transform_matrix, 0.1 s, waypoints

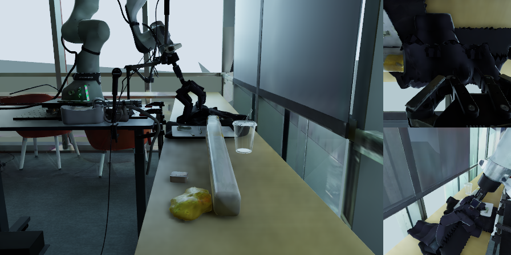R 459 203 238, 42 0 -91, -1 100 -1, 35. Camera 512 -1566 365, 0 98 -22, 100 0 0
matrix: -0.906 -0.012 0.423 0.459 -0.014 1.000 -0.002 0.203 -0.423 -0.008 -0.906 0.238; gripper: 0.035

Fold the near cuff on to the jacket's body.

matrix: -0.907 -0.011 0.421 0.447 -0.010 1.000 0.004 0.203 -0.421 -0.001 -0.907 0.226; gripper: 0.000
